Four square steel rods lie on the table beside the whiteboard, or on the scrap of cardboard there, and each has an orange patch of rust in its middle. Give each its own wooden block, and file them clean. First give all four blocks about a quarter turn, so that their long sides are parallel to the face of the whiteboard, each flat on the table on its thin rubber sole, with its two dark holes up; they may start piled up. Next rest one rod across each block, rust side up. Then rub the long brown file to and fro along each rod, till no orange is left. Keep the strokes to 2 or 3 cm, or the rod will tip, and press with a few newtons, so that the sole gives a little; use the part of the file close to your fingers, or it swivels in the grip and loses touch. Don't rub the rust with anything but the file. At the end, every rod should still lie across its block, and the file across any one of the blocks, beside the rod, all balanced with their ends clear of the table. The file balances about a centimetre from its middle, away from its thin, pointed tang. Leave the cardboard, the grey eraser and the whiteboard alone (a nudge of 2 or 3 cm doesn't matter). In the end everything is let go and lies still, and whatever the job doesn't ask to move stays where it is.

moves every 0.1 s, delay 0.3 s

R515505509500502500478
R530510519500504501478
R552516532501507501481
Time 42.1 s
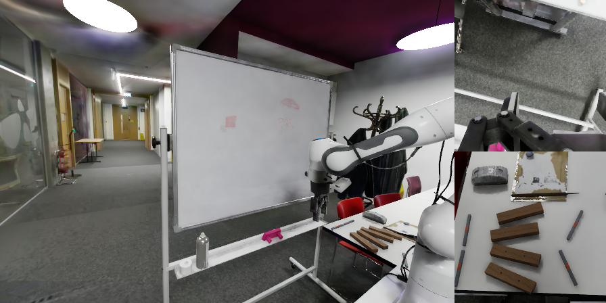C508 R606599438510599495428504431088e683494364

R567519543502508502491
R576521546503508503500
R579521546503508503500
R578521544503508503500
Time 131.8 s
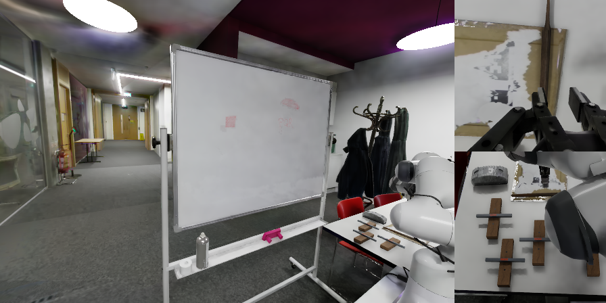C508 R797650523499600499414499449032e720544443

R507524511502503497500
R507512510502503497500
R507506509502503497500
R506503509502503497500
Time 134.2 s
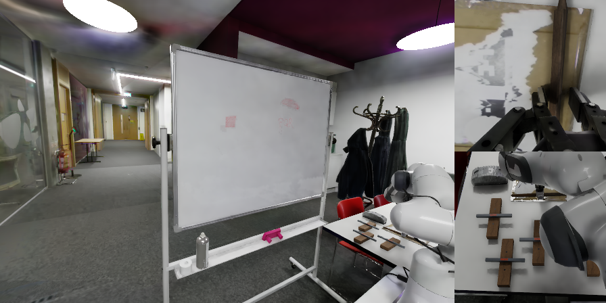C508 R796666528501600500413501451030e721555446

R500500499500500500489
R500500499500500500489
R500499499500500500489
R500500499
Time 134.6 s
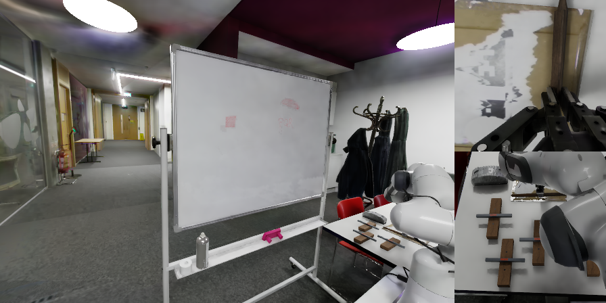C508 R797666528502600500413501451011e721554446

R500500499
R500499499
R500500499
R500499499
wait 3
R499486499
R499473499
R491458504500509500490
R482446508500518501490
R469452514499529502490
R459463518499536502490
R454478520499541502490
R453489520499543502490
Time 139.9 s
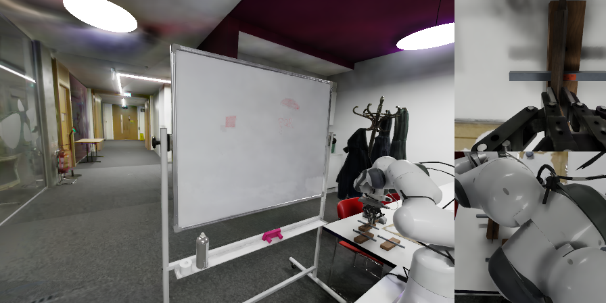C508 R758659551498600497452502588011e699551458

R508507488
R513506480
R507506489
R499505499
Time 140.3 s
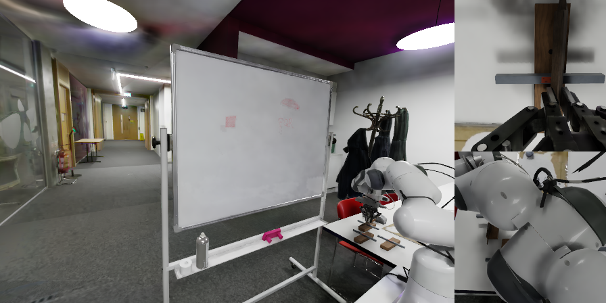C508 R756660554499600498453501588011e698553458

R491506510
R487506517
R492506509
R500507498
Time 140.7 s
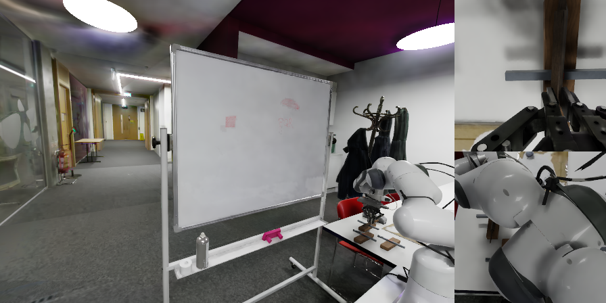C508 R759660552499600498454502589011e699552458

R508507487
R512506480
R507506488
R499505499
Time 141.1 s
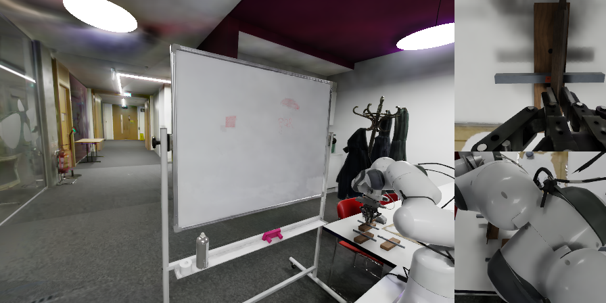C508 R757660554499600498453501588011e698553458

R492506509501497499490
R487506517501497499490
R492506509501497499490
R499507498
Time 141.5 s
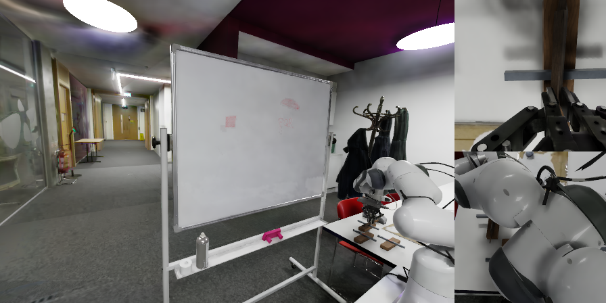C508 R759660552499600498454501589011e699552458

R508506487
R512506479
R507506488
R499505498
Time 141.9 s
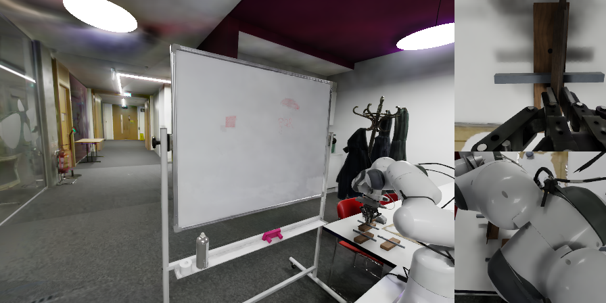C508 R756660554498600499453501588011e698552458

R493501506
R490497511500497499490
R488492515
R488489517
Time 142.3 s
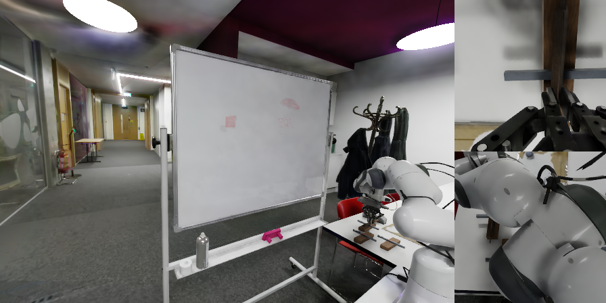C508 R759660552499600498454501589011e699552458

R492492514
R496497509
R499502505
R501504503
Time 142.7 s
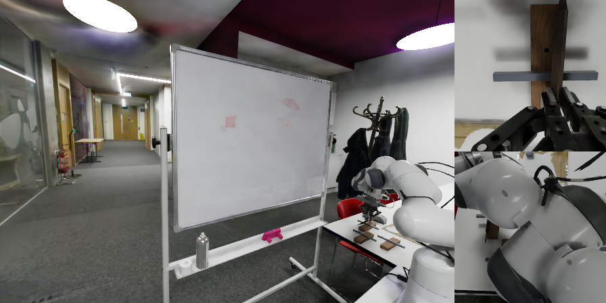C508 R755657555498600499453500588011e698552458

R501504502
R501504503
R501503502
R501502502
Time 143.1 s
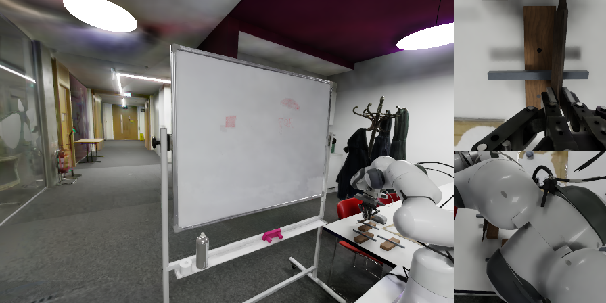C508 R755656556498600499452500588011e698552458

hold
hold
hold
hold
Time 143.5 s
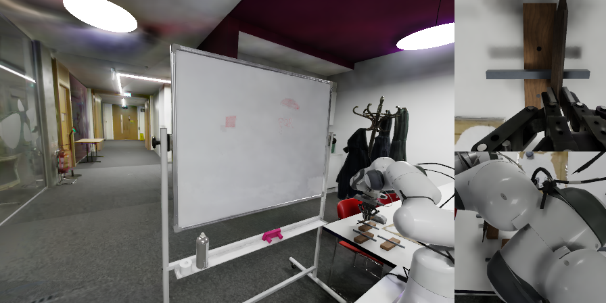C508 R755657557499600499452501588011e698553459

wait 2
R497490495
R494480491
R480477471
R467476450
R455481431
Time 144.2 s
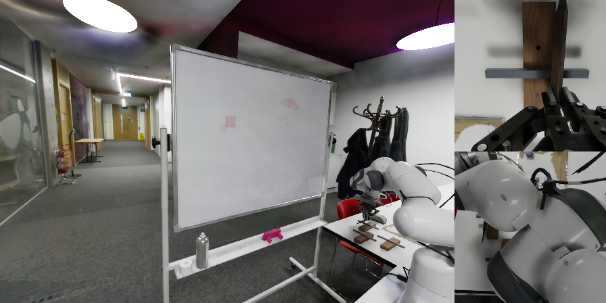C508 R755656557500600499452501588011e697552458

R447486417
R443491408
R441497400
R447506404
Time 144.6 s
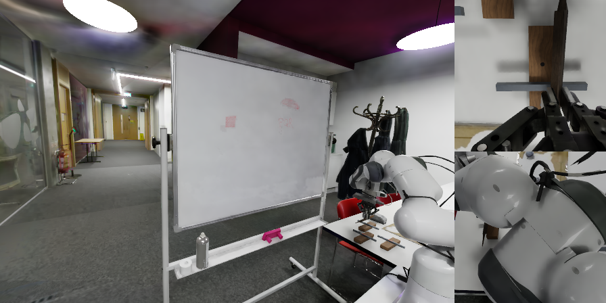C508 R749652551500600499453501588011e692541456

R452511413
R467513436
R480514456
R490512474
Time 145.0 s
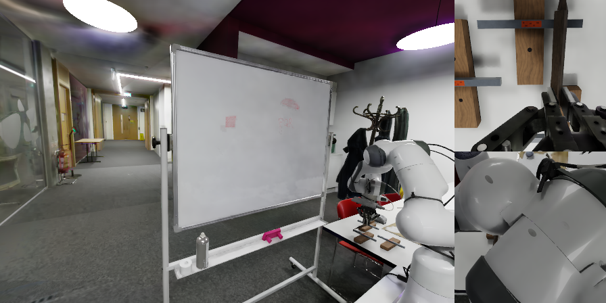C508 R734653530500600497454503589011e684523448

R495510485503499500490
R495509494503499500490
R494510501503499501490
R491509509503499501490
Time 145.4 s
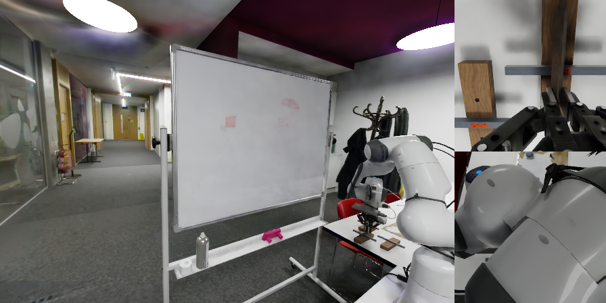C508 R728659519500600496453504588011e681519444

R488508515503499501490
R494508506
R502508494
R509507482
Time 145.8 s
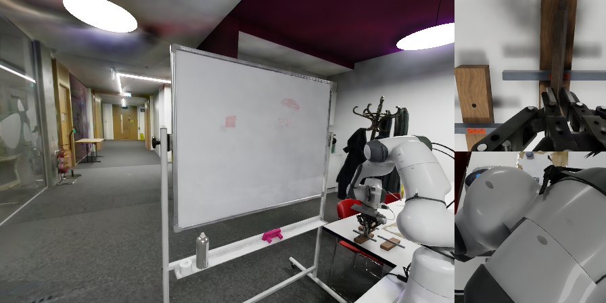C508 R726660520500600496453503588011e681519444

R513507474
R508507482
R501506491
R494506501
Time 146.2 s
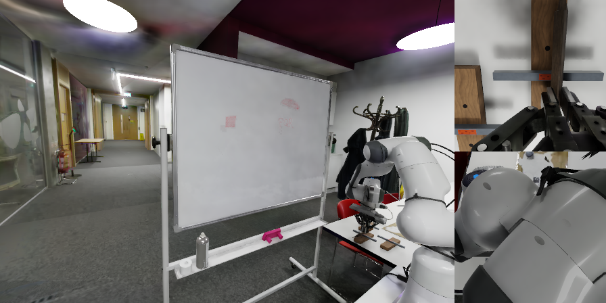C508 R726660521499600497453502588011e681519445

R489506508
R493506501
R499507491
R506507480
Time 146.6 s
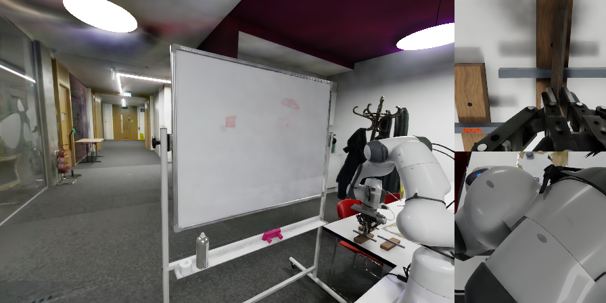C508 R727660521499600497453502588011e681519445

R511507473
R507507481
R500506491
R493506500
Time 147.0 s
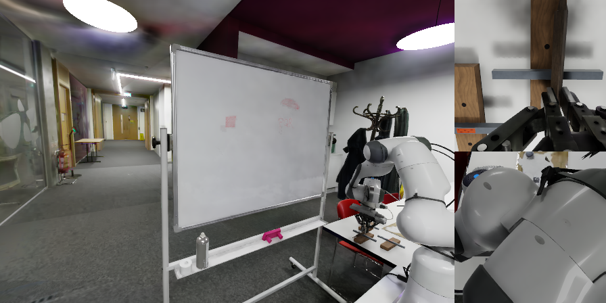C508 R726660521500600498453502588011e681520445

R489506507
R493506500
R499507490
R506507480
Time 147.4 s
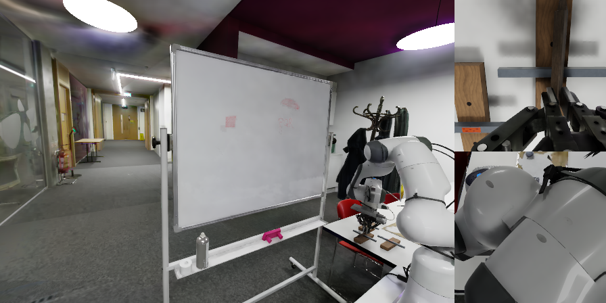C508 R727660521500600498453502588011e681519445

R511507472
R506507480
R499506490
R494501498
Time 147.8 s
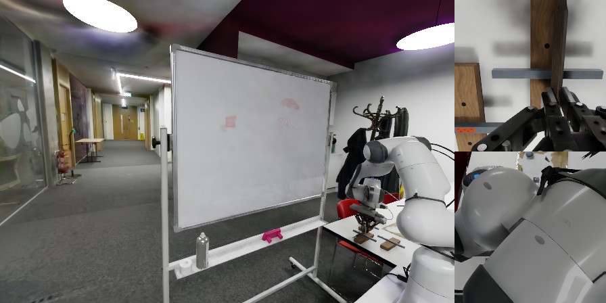C508 R726660521500600498453502588011e681520445

R491496503
R489491506
R487488508
R490489505
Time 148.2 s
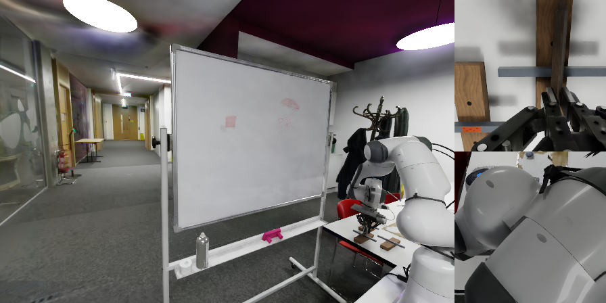C508 R727660521500600498453502588011e681519445

R495491500
R499494496
R501495493
R501496493
